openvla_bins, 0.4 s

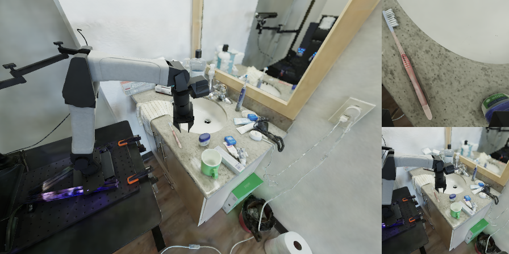R -28 15 586, 2 52 86, 100 -5 0, 31. Camera 518, 1 -72 -70

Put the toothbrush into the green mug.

101 109 159 93 96 100 105
